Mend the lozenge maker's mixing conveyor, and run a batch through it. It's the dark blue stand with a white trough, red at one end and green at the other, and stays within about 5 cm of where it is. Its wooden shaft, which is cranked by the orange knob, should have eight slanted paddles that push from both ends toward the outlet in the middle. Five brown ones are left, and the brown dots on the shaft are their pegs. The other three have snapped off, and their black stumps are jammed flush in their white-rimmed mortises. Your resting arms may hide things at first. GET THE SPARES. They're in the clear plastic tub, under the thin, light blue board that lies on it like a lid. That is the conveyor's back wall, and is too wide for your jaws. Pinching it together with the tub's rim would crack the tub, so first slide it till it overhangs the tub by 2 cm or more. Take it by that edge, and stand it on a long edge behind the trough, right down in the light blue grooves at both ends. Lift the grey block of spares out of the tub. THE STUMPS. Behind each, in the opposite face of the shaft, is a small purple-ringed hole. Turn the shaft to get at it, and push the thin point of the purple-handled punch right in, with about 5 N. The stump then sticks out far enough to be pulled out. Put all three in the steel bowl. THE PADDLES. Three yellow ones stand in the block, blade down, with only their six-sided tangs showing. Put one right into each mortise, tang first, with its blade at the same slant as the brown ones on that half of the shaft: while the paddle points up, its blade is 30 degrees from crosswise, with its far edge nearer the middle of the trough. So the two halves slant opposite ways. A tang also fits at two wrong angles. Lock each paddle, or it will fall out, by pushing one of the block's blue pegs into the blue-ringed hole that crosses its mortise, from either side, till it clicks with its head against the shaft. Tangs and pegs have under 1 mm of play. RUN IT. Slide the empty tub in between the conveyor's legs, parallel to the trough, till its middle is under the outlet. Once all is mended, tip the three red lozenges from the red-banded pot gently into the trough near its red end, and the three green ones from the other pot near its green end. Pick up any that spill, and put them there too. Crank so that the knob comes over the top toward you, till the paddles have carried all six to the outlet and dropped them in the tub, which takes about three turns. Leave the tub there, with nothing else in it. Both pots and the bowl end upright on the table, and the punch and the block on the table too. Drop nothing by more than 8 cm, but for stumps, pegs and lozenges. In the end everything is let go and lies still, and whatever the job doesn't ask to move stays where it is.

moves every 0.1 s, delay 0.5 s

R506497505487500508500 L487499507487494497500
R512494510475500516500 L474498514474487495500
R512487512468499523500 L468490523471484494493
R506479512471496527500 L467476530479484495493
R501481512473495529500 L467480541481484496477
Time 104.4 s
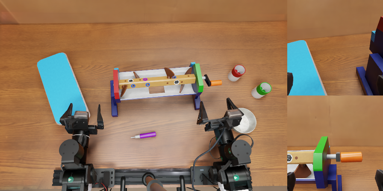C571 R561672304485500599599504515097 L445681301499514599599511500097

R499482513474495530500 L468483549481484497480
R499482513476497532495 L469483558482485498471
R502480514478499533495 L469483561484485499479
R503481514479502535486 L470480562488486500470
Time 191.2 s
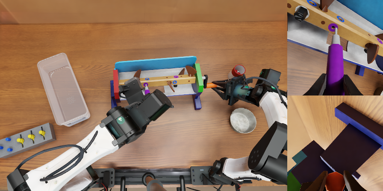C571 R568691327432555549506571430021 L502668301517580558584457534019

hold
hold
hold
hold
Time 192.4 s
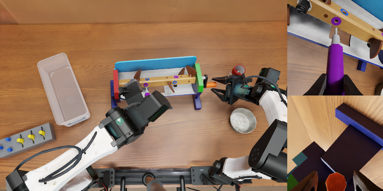C571 R568692328432554549506571430045 L502669300519581556583456535019

L502504506
L502504506
L502505506
L501505506
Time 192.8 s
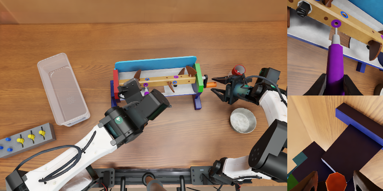C571 R568692328432554549506571430045 L502668301519580556583456535019

L501506506
L501506505
L501507505
L501507505
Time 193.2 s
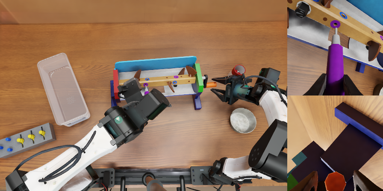C571 R568692328431554548506571429045 L502668301520580556583456535019

L501507505499500502490
L501506505
L501506506
L501506506
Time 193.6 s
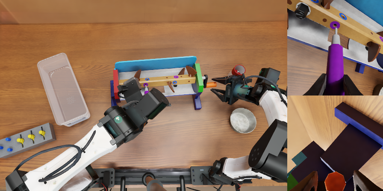C571 R568692328431554548506570429045 L502668302520580557582455535019

L501506506
L502505505
L502502503
hold
hold
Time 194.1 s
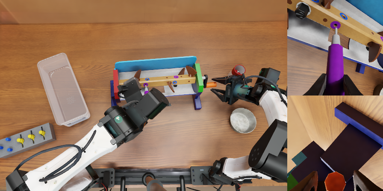C571 R568692328431554548506570429045 L502669302519581556583456535019

hold
hold
L500500501
hold
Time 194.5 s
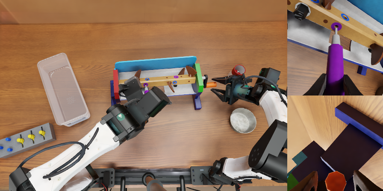C571 R568692328432555549506571429045 L502670303518581556583457535019

hold
L500499501
L499499501
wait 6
L500501503
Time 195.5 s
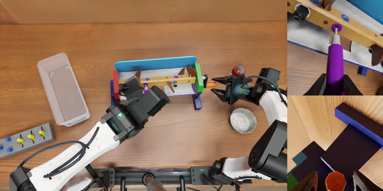C571 R568692328432555549506571430045 L502671303518581556583457535019

L500502505
L500502504
L499503503
L499502502
L499501502
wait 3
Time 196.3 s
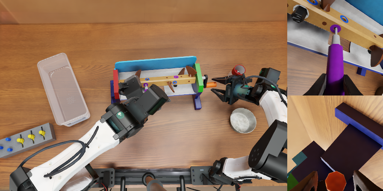C571 R568692328432555549506571430045 L502671304519581555583457535019

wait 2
L499502503500500501490
L499504505
L499505507
L499505508
L498506508
L498506508500501501490
L499504506
L499503503
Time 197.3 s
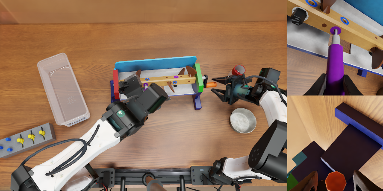C571 R568692328432555549506571430045 L502671305519581555583457535019

L499502501
L499502501
L499502502
L499502501
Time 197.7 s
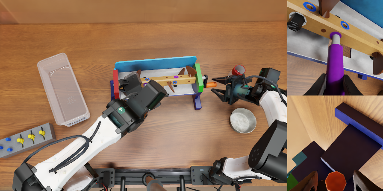C571 R568692328432555549506571430045 L502673308518581555584457535019

L499502501
L499502501
L504483489502501498490
L509464477504502496490
R515489491 L507455467504501495490
R529478482500501499500 L505451462505499494490
R519459493503496492500 L491446473506497497490
R499445507506489484500 L476442483508494501490
R477445517502485479500 L454446492511492508490
R466453521497485477500 L437453494514491513490
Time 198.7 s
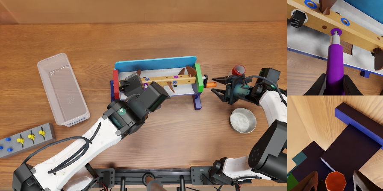C571 R568692326431556546505568426045 L502669302518582554586460532019

R458462516499488474500 L431478494513492518490
R455467511502492472500 L431498494512494522490
R447478503505496469500 L439523495509495522490
R441480500511498466500 L448539496507496521490
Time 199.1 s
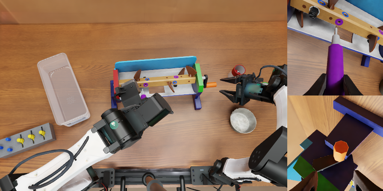C571 R570676324433563540517565426045 L495657294511582557588465533019

R433495493517499461500 L460556499506497517490
R430511489520501457500 L465569499505498515490
R434523487523504457500 L471577497503498513490
R441531491525508458500 L475578496502499512490
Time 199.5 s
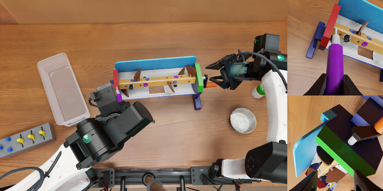C571 R550663327446578531549559436045 L475656291492576565591479536019

R453530495528510466500 L478575496501499511490
R459529495530510473500 L478573495499499512490
R467527487531509483492 L482564495498499510490
R470529480532507490492 L485557495498499509490
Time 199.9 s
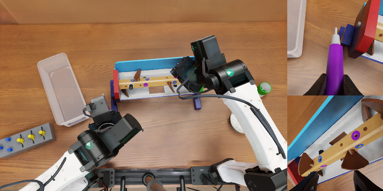C571 R522660320466585541575550458045 L466675292482571568592488537019

R477529486527507495493 L488546495499499507490
R482526495523507497500 L489541495498499506490
R492516516517507499500 L490525495499499505490
R499510527511506500500 L491512495498499505490
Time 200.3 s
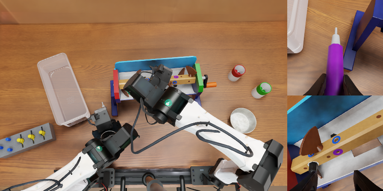C571 R499668313488577562589536474043 L462702292477568570592493537019

R505508523506505497500 L493503497500499503490
R509512514503504494500 L495500498
R506514506502503493500 L495500498
R505514505501503494500 L495500498
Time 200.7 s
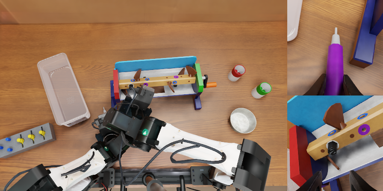C571 R486674308487558581589543484035 L460718291474567569593497538019

R505514505501503495500 L496500498
R505513504501503495500 L497500498
R505511504501502496500 L498500498
R504507503501502497500
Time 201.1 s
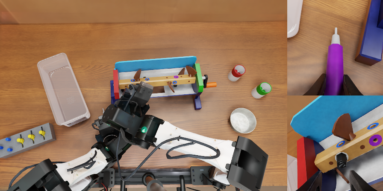C571 R485673312486552584587547485035 L459719291473568569593499538019

R503503502
hold
hold
hold
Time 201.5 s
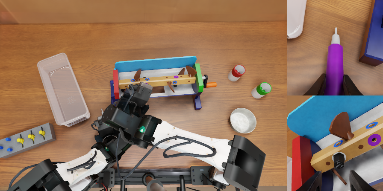C571 R486676313489552585588544484035 L458720290471567568592501538019

hold
hold
R500502504 L500500500500500500522
R500503509501501501500 L500500500500501500522
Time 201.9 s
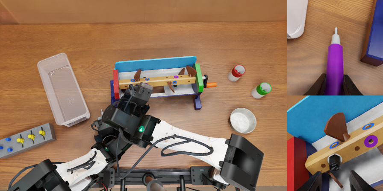C571 R487677314491551585589543483035 L458719290471567569592500539019

R499505512501501501492 L500500500500501500516
R499507513501500499492
R499506508 L504484505502500497500
R499504503 L508466510504500494500
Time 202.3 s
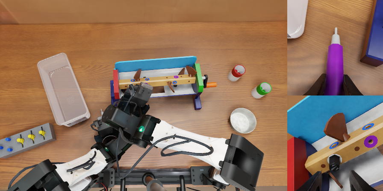C571 R487676314491551585589543483035 L458719290471567569592500539022

R499502499 L500460513505495488500
R498501499 L493461515506491483500
R498501499 L482468509503490483500
R498500499 L479471506500491483500
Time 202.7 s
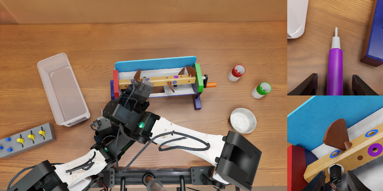C571 R487678318493549587588544482027 L457719289471567568592501539040

L479467503497495486500
R498501499 L479464501494499489500
L480461498491506493500
L480458496490511497500
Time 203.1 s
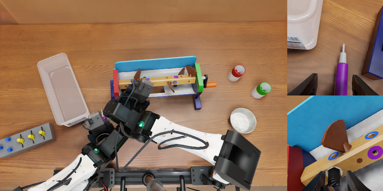C571 R487678319493549587588543483027 L451709291470567568586489549040

L479464496489515500500
L476469497489518501500
L470474499492520503500
L466477502494522504500
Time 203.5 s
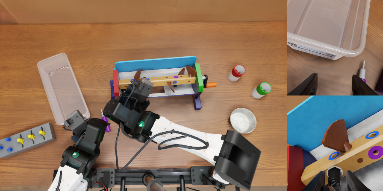C571 R487678318493550587588543483027 L439702288467573560577484562040

L461480505497524505495
L456481508500525505495
L447484509503526506494
L440486510505526506500
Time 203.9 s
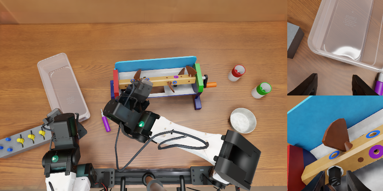C571 R487678318492550586588543483027 L426693283467581549576493564040

L448492512506525506500
L459498514507523506500
L483514512507518504500
L499528509506512500500
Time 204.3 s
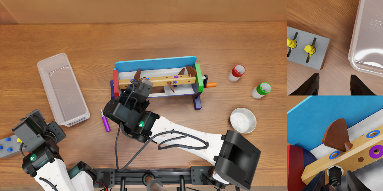C571 R487678318492550586588544483027 L406692278468585543581501558034

L509525506504509498500
L511517504503506495500
L503501506504504498500
L501498507505503499500
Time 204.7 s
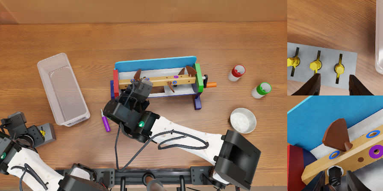C571 R487678318492550586588544483027 L392696278473584546588502547033

L501498506504503499500
L501498506504503499500
L501499505504502498500
L501499504503501499500
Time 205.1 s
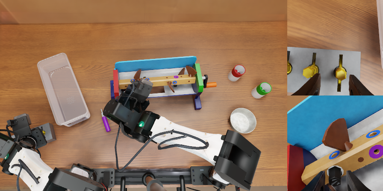C571 R487678318492550586588543483027 L392703278476584549591502541033

L500499502
hold
hold
hold
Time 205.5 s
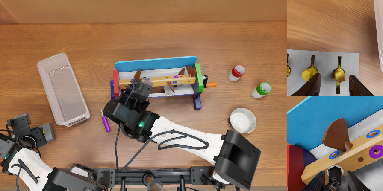C571 R487678318492550586588543483027 L393703279478583550592501539033

R500500500500500500481 L501508501
R500500500500500500481 L503517502500501500500
R500500500500500500493 L506524500499501499491
L507527499498501498491
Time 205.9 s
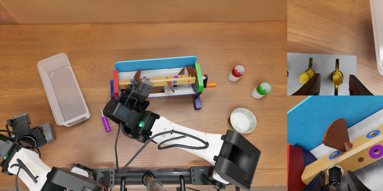C571 R487678318492550586588543483027 L393703280479582553592499539033

R498492495500499502500 L505517500
R497485490501498503500 L504510500
R497482490501499504504 L503503500
R497480488501499504500 L502503500
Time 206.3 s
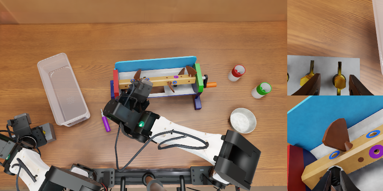C571 R487678318492550586588544483013 L392705280477581554592501539031

R495475487502499505500 L502503500
R494472487502498505500 L503503500
R495478490502499504500 L502502500
R497483493501499503500
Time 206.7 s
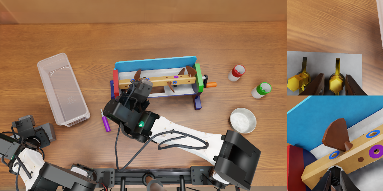C571 R487678318492550586588544483013 L393710280478582553592500539025

R499486498502500503500
R500488499502500503500
R501491499501500502500
R502493500
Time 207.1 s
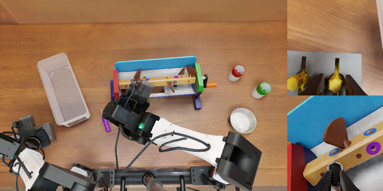C571 R487677316492550586588543482013 L393710280478582553592499538025

R503495500501501501500
R502495500
R502494500
R502494500
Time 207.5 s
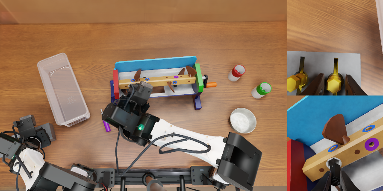C571 R487677315492551586589543482013 L393710280479582553592500538025

R502494500
R502494500
R502494500
R502494500
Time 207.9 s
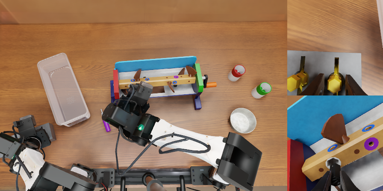C571 R487678315492551586588543482013 L393710280478582552592500538025

R502494500
R502494500
R502494500
R501494500
R501494500
R500495500
R500497500
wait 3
R496480486501499503500 L500500500500500500476
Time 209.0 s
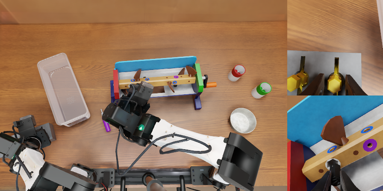C571 R487677315493550586588544482013 L393710280478582552592500538025

R493461472502498507500 L500500500500500499476
R509469469500501506500 L500500500500500499488
R527486474498505505500 L500500500500500500488
R556507487494511501500 L494480503502500503488
R571522494491514499500 L488459505503500506490
